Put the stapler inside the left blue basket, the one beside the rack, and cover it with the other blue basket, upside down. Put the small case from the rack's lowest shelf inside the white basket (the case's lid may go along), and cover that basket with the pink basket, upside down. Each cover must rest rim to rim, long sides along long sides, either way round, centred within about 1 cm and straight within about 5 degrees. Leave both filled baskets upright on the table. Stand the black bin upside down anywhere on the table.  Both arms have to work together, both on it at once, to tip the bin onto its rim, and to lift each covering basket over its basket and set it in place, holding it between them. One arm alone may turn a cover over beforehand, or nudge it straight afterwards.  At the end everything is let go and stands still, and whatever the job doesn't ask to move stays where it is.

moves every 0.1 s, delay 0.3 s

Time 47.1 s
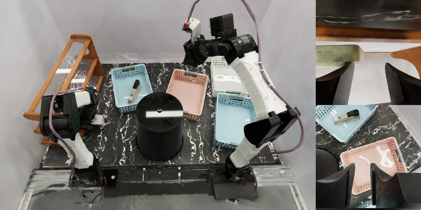C555 R529628395437554556560488579027 L389706362444582492512499401050

L498510516501500498494
L499508515502500497500
L501508511502500496500
L502507508502500495500
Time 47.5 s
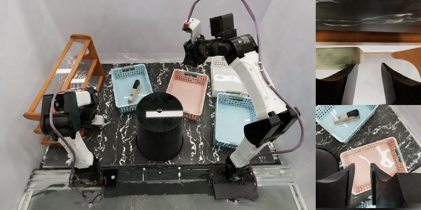C555 R529628395437554556560488579027 L388707362443581491512498401035

L503507507502500495500
L503507507502500495467
L503507507502500495467
L503507504501501495479
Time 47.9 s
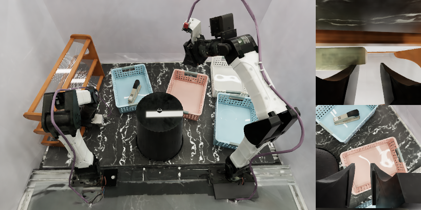C555 R529628395437554556560488579027 L387707364441580491513498401033

L504506500499501495500
L504506500499501496500
L504506500499501496500
L508502498499501496498
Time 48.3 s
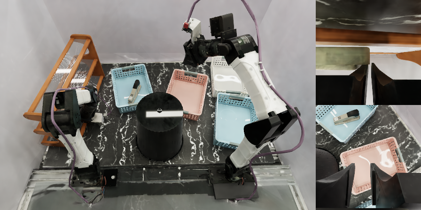C555 R529628395437554556560488579027 L387707365442581493513501401002

L512498497499501496498
L516494494499501496498
L520491492499500496498
L524488490499500496498
L525486488
L517486490
L510487492
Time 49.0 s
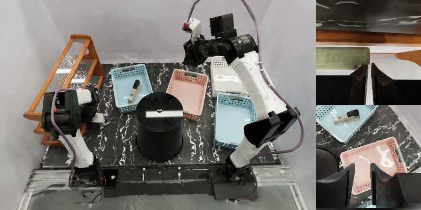C555 R529628395437554556560488579027 L389707365443582493512499401002

L504488494
L502489496502499502498
L501489496502499503498
L501489496502499503498
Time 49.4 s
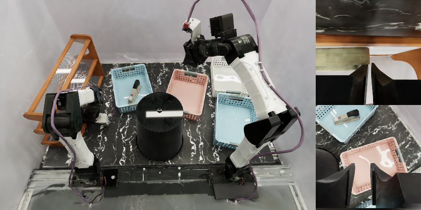C555 R529628395437554556560488579027 L394707363447584492511498401002

L500489497502499503498
L499491498502499503498
L497494499501499503498
L497497500500500503498
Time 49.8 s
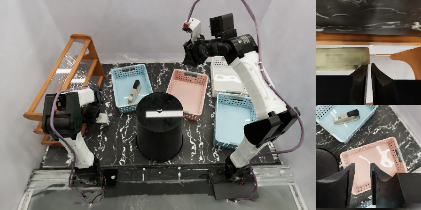C555 R529628395437554556560488579027 L395706363448585492512498401002

L497498500
L497499501
L498499501
hold
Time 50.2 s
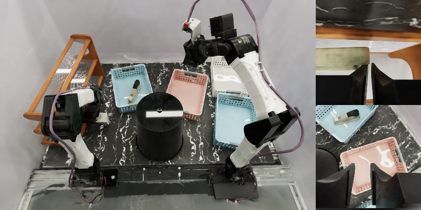C555 R529628395437554556560488579027 L395704362447584493513499401002

hold
hold
hold
hold
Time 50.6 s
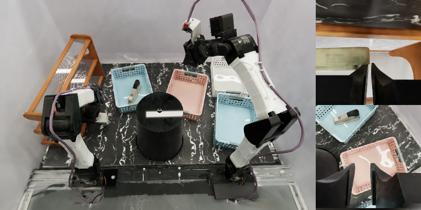C555 R529628395437554556560488579027 L395704362445583493513499401002

L512496496
L523491490
L536486484500497499498
L543483478500494499498
L545482472500488498498
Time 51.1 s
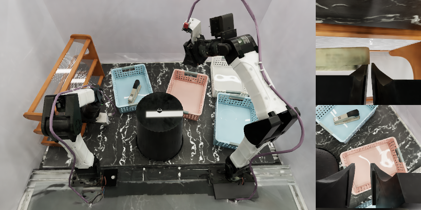C555 R529628395437554556560488579027 L396703362445583493512499401002

L546483471500483497498
L544485469501476496498
L543488466500471496498
L542495463498466496498
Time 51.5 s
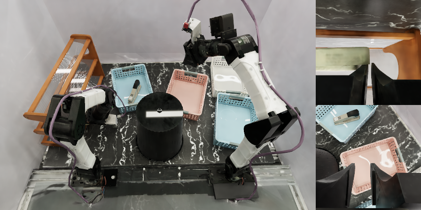C555 R529628395437554556560488579027 L409700359444582493511499401002

L543499461497462496498
L546503463497460496498
L549505465497458496498
L553510469497460496498
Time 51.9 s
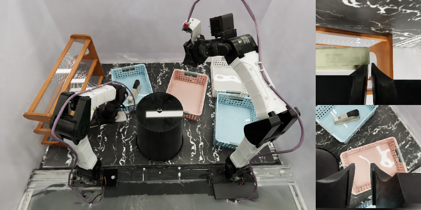C555 R529628395437554556560488579027 L422696354448584485531503405002

L555514472497461497498
L546518477497468497498
L537520482497475497498
L524519487499482495498
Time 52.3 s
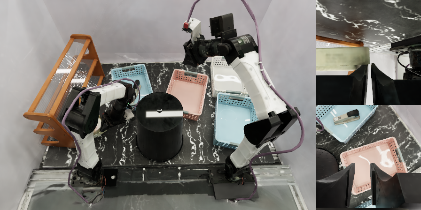C555 R529628395437554556560488579027 L436699348457586471560503420002

L516519492502488493498
L511519493503492492498
L507519491503494492498
L506517493504495491498
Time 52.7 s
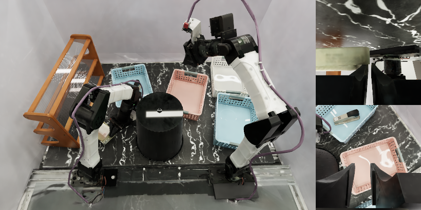C555 R529628395437554556560488579027 L445705345465587464575503434002

L507515496505496491498
L508510499504496491498
L510510501503497492498
L510509501502497493498
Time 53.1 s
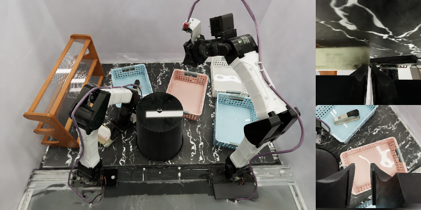C555 R529628395437554556560488579027 L445710343468589466576503435002

L510509501502497493498
L509509502502497493498
L509509502502496493498
L509509502502496493498
L510509501502497493498
L510509501502497493524
L510509502502497493524
L509507502501497493521
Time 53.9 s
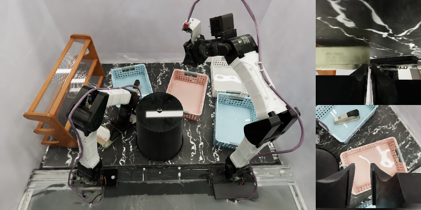C555 R529628395437554556560488579027 L444710342469589468576504436002

L504501498499498496500
L503501497498498497500
L503500498499498498500
L502500499
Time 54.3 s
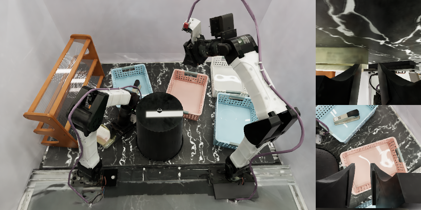C555 R529628395437554556560488579027 L446713343473591470577502437025

L502495499505500494500
L502489500512500489500
L501489501521500483500
L500488504527501479500
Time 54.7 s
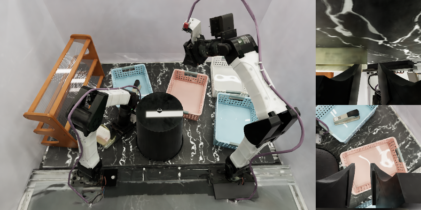C555 R529628395437554556560488579027 L447713343475592469578500438025

L496494503529502478500
L496499503529502478500
L496504504530503479500
L497505505531503479500
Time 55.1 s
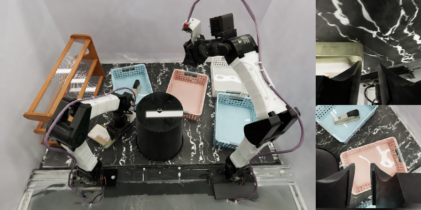C555 R529628395437554556560488579027 L448710341494599489580498440025

L498504506532503478500
L498506505531503478500
L498506504525504482500
L499505504521504486500
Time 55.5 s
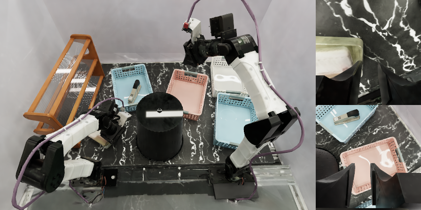C555 R529628395437554556560488579027 L446710340519596522581498441025

L503499506514505491500
L504495508510505495500
L503497506504505499500
L500499504502503501500
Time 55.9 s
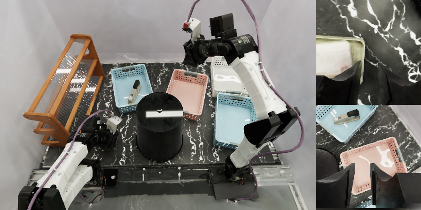C555 R529628395437554556560488579027 L445712339536581547581498442025

L498500503
L497501502
L497501502
L497501501
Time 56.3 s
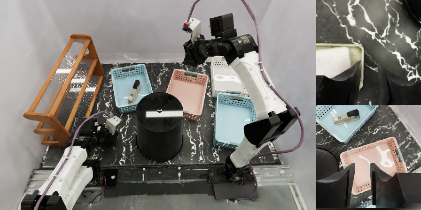C555 R529628395437554556560488579027 L447710340541576550579498439025

L497500501
L498499501
L498499501
L498499501
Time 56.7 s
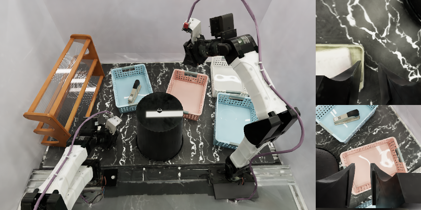C555 R529628395437554556560488579027 L447711340541576550578499438025

L498499501
hold
hold
hold
hold
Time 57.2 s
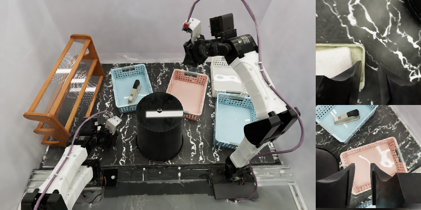C555 R529628395437554556560488579027 L446711341540577550578499438025

hold
L497501503
L494504506
L495504505
L500502504
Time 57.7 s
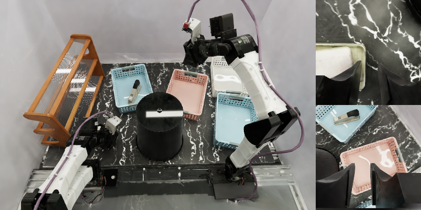C555 R529628395437554556560488579027 L446711341540577550579500438026

L504500502501503498474
L505499502501503498474
L505499501501503498484
L505499500501503498500
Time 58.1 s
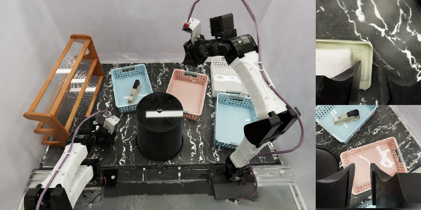C555 R529628395437554556560488579027 L443712342537578551580501440021

L505499500501502498500
L504499500
L503499500
hold
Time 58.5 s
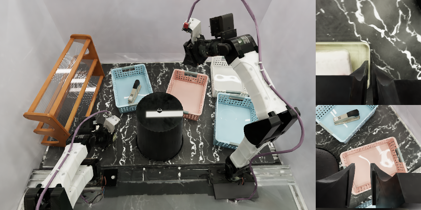C555 R529628395437554556560488579027 L443712342538578551580501439002

hold
hold
hold
hold
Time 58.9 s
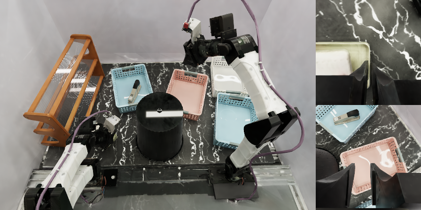C555 R529628395437554556560488579027 L444712342539577551579500439002

hold
hold
L501487499
L502472499
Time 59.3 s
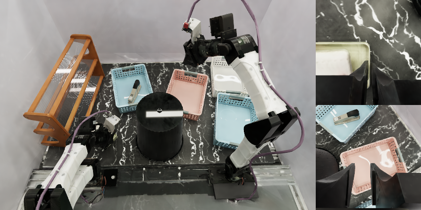C555 R529628395437554556560488579027 L444711342539576551579501439002

L505451499499501500498
L507434500
L509429495498501500498
L509432489495500501498
L508437484493500502498
L508439483492501503498
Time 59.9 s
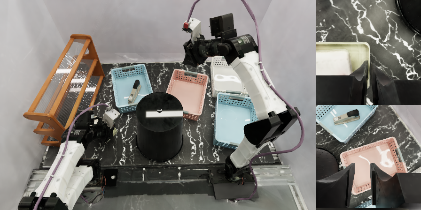C555 R529628395437554556560488579027 L447697344542574553577502436002

L508441483492502503498
L509441483493502504498
L511441483493504504498
L512441482494506504498
